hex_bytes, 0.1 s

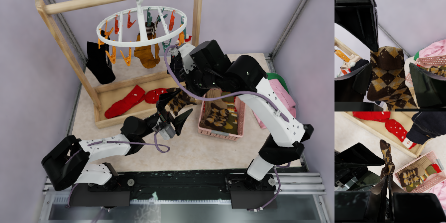R 51 578 404, -48 72 51, 71 -2 70, 4. L 34 635 385, 87 -39 30, 49 70 -51, 83. Camera 955, -4 88 48, 100 4 0

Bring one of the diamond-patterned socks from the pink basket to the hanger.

7FE7F97FD800800800FFF7F88058028008008000BD
